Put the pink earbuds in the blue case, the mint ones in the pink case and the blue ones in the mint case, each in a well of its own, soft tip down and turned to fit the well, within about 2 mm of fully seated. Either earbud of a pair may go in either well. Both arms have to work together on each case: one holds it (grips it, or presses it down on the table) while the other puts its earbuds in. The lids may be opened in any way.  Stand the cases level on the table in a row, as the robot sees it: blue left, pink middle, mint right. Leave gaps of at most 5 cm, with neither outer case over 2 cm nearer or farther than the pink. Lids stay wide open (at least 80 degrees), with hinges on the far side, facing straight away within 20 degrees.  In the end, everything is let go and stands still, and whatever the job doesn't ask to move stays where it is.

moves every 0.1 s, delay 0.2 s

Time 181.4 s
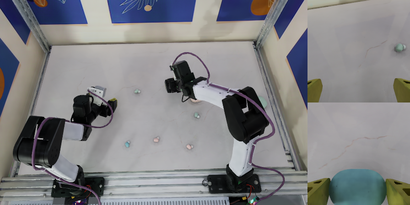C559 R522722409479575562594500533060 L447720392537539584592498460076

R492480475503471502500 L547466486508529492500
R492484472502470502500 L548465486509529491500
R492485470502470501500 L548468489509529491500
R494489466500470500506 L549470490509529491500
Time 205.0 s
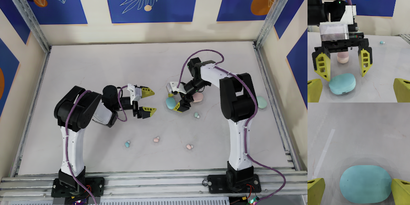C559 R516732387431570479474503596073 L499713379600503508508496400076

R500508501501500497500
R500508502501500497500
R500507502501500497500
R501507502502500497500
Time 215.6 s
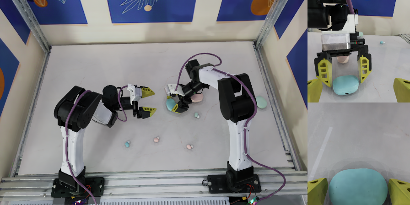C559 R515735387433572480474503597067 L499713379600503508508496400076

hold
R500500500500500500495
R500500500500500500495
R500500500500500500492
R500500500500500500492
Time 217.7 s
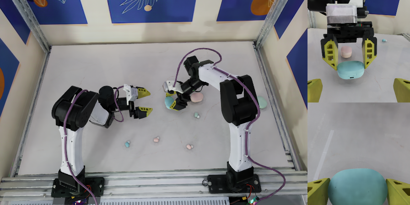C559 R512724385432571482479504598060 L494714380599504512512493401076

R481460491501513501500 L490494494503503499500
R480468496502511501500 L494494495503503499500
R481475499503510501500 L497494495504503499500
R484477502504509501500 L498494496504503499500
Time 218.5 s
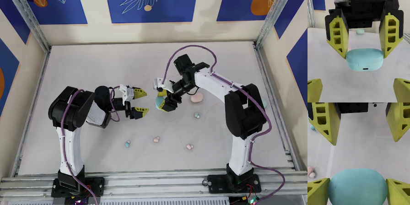C559 R502714378430570487494512599060 L491714379599504509510493401076

R490483506508502501500 L499498499
R490483506508502501500
R490484507508502502500
R492484508508502502500
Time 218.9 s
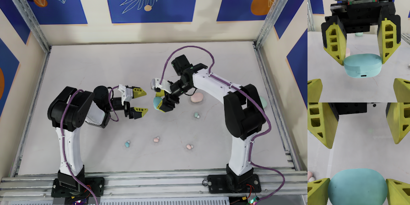C559 R499714377430571487494512599060 L491712378600503508508496400076

R495484508507502502500
R497485508507502501500
R498486508507501501500
R498485508507501501500
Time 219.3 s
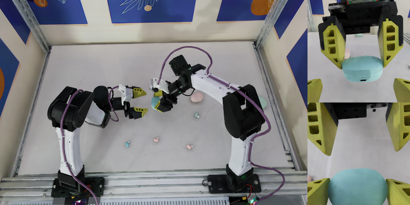C559 R498714377430570488495512599060 L491712378600502508508497400076

R498485508507501501500
R498485507507501501500
R498485506506501502500
R498486505505500502500
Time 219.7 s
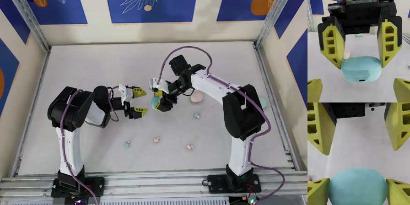C559 R498714378430571490496510599060 L491712378600502508508497400076

R498491504503500502500
R499496503
R499498502
R499498502
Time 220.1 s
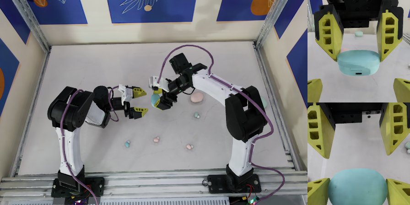C559 R497711379429570493496506600060 L491712378600502508508497400076

R500499501
hold
hold
hold
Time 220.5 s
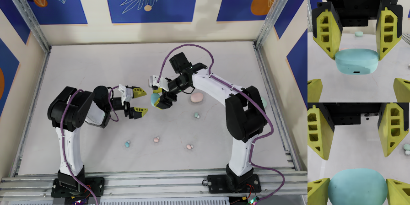C559 R497710379429570493496505600060 L491712378600502508508497400076

L507503501
L515505502
L515505502
L518506503
L518506506
L518505507
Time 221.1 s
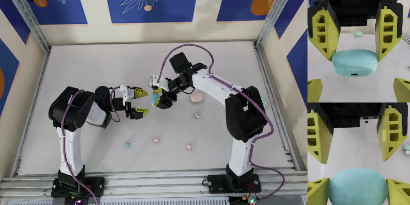C559 R497710379429570493496505600060 L493713378600503508508496400076

L515505506
L514505506
L514505506
L515505506
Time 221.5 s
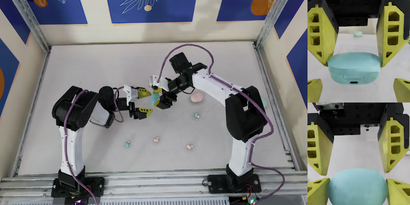C559 R497710379429570493496505600060 L496713378600503508508497400076

L515505505
L513506504
L510505504
L508505504
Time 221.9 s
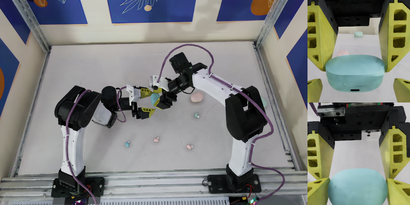C559 R497710379429570493496505600060 L499714379600503508508497400076

L507503504
L507504504
L507504503
L506503502
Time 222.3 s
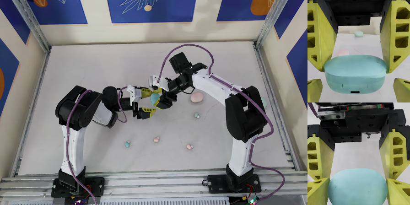C559 R497710379429570493496505600060 L499714379600503508508497400076

L503502501
hold
hold
hold
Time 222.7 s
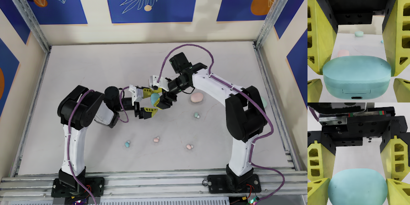C559 R497710379429570493496505600060 L501715380600503509509497400076

hold
L500501500500500500492
L500501500500500500492
L500500500500500500484
L500499500500500500484
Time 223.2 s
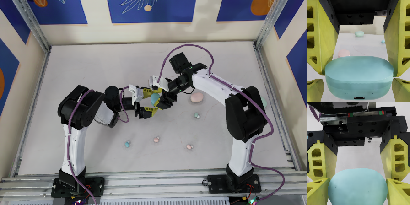C559 R497710379429570493496505600060 L501715380600503509509496400068

L500499500500500500484
L500499500500500500484
L500499500500500500492
L500499500500500500492
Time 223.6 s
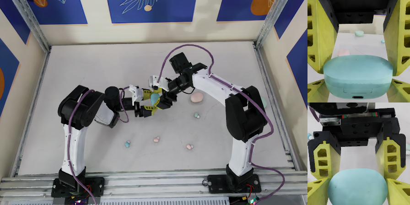C559 R497710379429570493496505600060 L501715380600503509509496400058

L500499500500500500492
hold
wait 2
R500500499500500499514
R500500499500500499507
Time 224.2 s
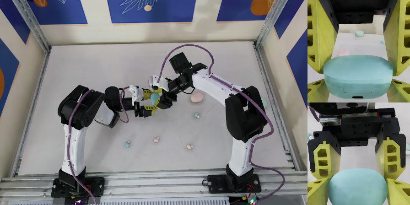C559 R497710379429570493496505600060 L501715380600503509509496400058

hold
hold
hold
hold
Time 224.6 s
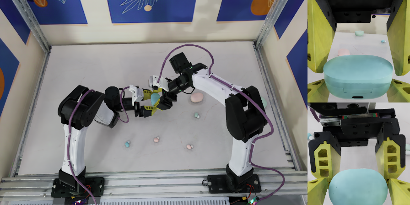C559 R497710379429570493496505600067 L501715380600503509509496400058

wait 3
R511501501
R521501502
R520501502
R522500504
R520499505
R516498503
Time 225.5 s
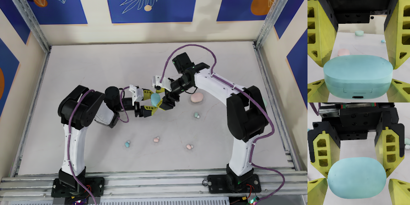C559 R501711380430571494497505600067 L501716380600503509509496400058

R510498505500497502500
R504497507500496503500
R501497510501496503500
R499499513501497503500
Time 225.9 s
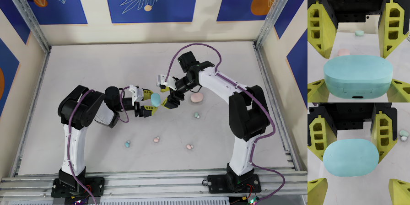C559 R505711381430571493496505600067 L501715380600503509509496400058

R499504512499497502500
R500507511498497501500
R500506512498498501500
R500505511
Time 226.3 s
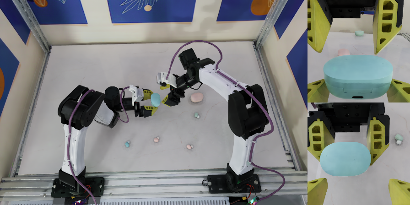C559 R505710384429570493493503600067 L501715380600503509509496400058

R500504508
R500504506
R501505504
R501505505
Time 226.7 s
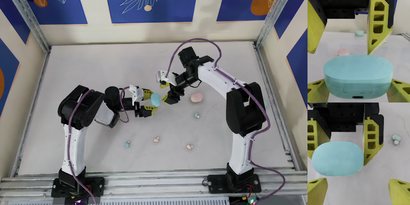C559 R505710386429570493492503600067 L501715380600503509509496400058

R501505504
R500502502
hold
hold
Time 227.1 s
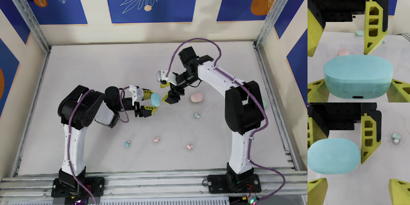C559 R505712387429570491492505600067 L501715380600503509509496400058

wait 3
R499502501
R498503501
R496503501
R493503501
R494502501
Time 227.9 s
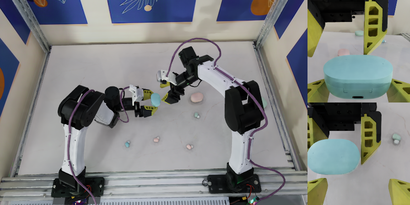C559 R505711387429569491492505600067 L501715380600503509509496400058

R496501502
R496500502
R496500502
R496500502
R496500502
R495497501
R494493501
R492488501
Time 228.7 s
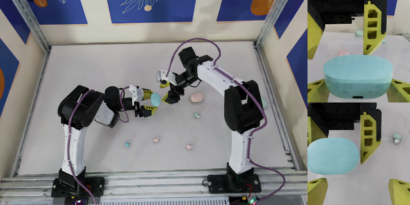C559 R505712387429569491492505600067 L501715380600503509509496400058

R491485501
R487484499
R485486497
R482490494
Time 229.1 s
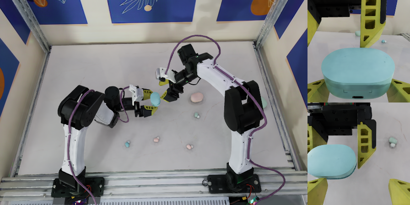C559 R503707389428569492493503600067 L501715380600503509509496401058

R482494494
R488501494498500497500
R490502496497500497500
R491500498498501497500
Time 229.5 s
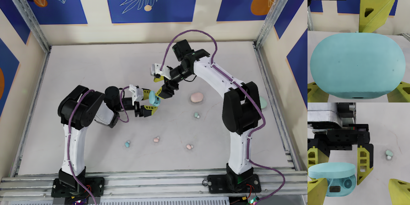C559 R496702388427568492491502600067 L501715380600503509509496401058

R493493500499502497500
R495489498499502497500
R498493498499501497500
R501499498498501496500
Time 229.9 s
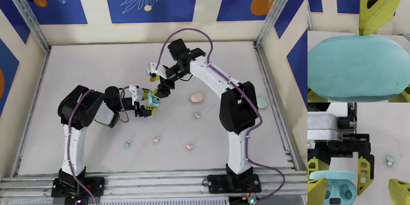C559 R493699388427567492491502600067 L501715380600503509509496401058

R504506497497502496500
R504508497498502496500
R504507498498501496500
R504507497498501496500
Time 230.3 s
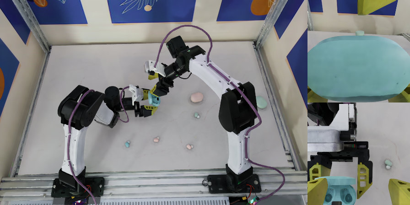C559 R493697388426567492491502600067 L501715380600503509509496401058

R503506497499501497500
R502505498
R501504499
R501503498
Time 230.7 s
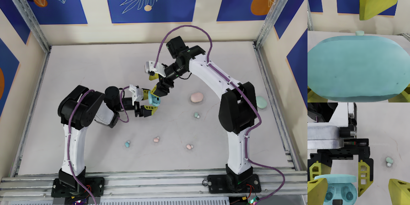C559 R493698388428569492492503600067 L501715380600503509509496401058

R501502498
hold
hold
R500497500
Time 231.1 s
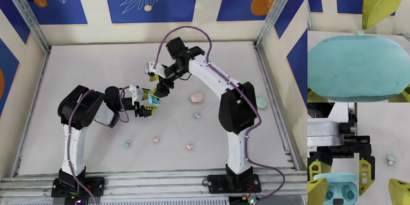C559 R494700387429570491492505600067 L501715380600503509509496401058

R500496501
R499496500
R499496501
R500496501
R514493502500500500470
R528489503500500500470
R534490497498504496485
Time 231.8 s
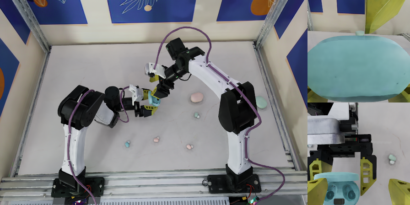C559 R494700387429570491492505600052 L501715380600503509509496401058

R535491491496507493500
R527494481494510489500
R522500475491513485500
R519507473489517483500
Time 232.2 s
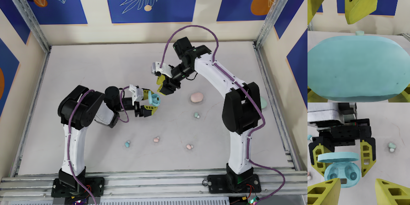C559 R503699386433573492498509600038 L501715380600503509509496401058

R518510472489519481500
R520511474490520481500
R522509477492522481500
R525508478494523481500
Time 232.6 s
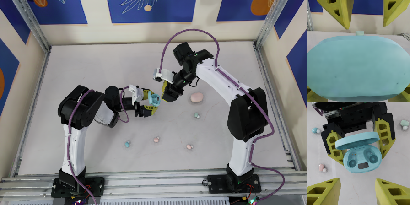C559 R506703377445583493515519597038 L501715380600503509509496401058

R527508478495523481500
R528507480497524482500
R529507482499525483500
R528507483502526484500
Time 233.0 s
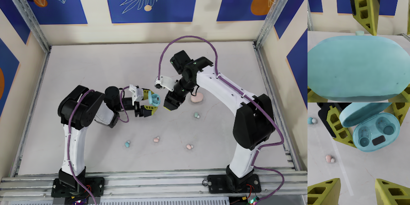C559 R512706369459591497537520591038 L501715380600503509509496401058

R526507485504527484500
R521507488507527485500
R517508492508528486500
R512509495511528488500
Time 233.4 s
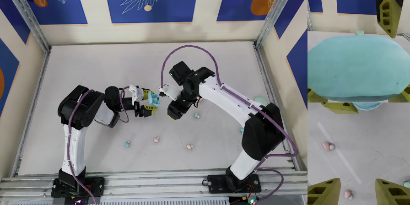C559 R519709360475597503559513580038 L501715380600503509509496401058

R509508498513529489500
R504508499515529491500
R501507501516530492500
R498508503518530492500
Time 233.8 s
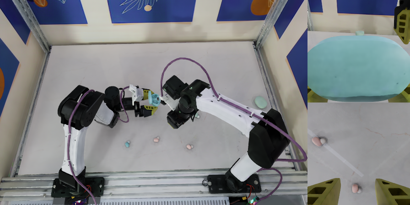C559 R521714354490599513576499565038 L501715380600503509509496401058

R496508504519530493500
R493510505519529493500
R492515505519529493500
R491515505519527494500
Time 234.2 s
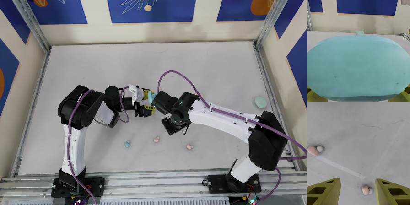C559 R517716350501596527588486545038 L501715380600503509509496401058

R489511506521524497500
R486505505524523502500
R482502503527521505500
R480501500528520508500
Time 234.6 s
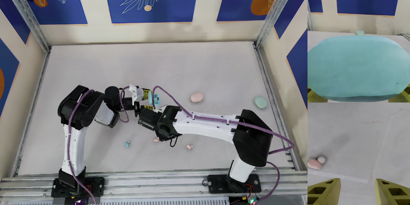C559 R513722347513592538594477524038 L501715380600503509509496401058

R481502499528519510500
R483502498528518512500
R484501497528516514500
R485502496527514515500
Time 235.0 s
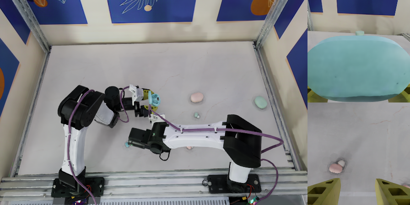C559 R505723342511583555599484505038 L501715380600503509509496401058

R485503497526512516500
R491501504520510512500
R496505511516508508500
R499507517512506504500
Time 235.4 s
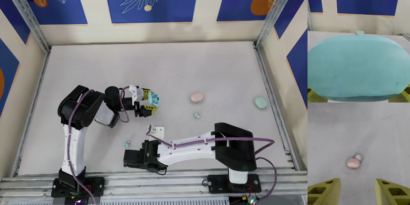C559 R499725336505573568600498494038 L501715380600503509509496401058

R501511517511504501500
R501511516510503500500
R502507514509502500500
R502505514508502499500
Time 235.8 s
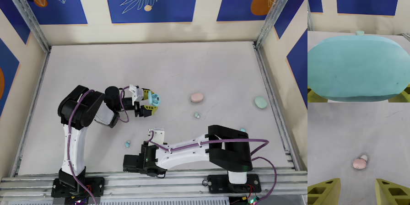C559 R498729338504570571600504491038 L501715380600503509509496401058

R503505515508502498500
R504506516507502497500
R506508517507502496500
R507506516507501496500
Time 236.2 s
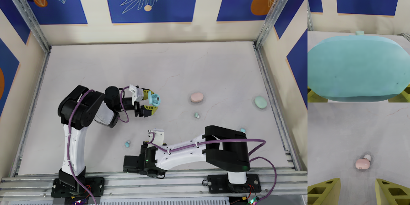C559 R497730338502569572599506491038 L501715380600503509509496401058

R506503514507501496500
R506501512507500495500
R505499512507500495500
R506499512507500495500
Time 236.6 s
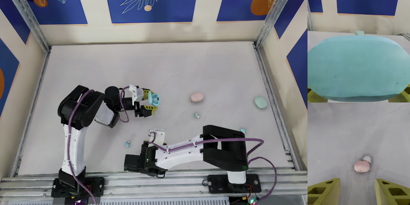C559 R497732339502569572599508490038 L501715380600503509509496401058

R507500512507501495500
R506500510506501495500
R504499507504500496500
R502498504503500498500
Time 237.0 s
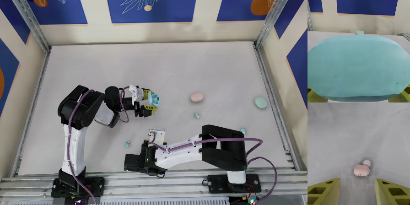C559 R498732341504566575599505489038 L501715380600503509509496401058

R501497502
hold
hold
hold
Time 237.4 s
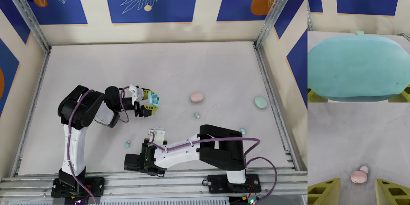C559 R499732342505564577599504490038 L501715380600503509509496401058

hold
R501505501
R501508503499499500500
R501508503
R499509503
R496509503
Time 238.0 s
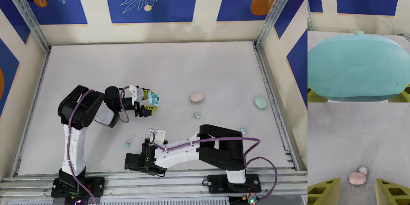C559 R500733343506564577599503490038 L501715380600503509509496401058

R497511503
R498510502
R498509502499498501500
R497509502
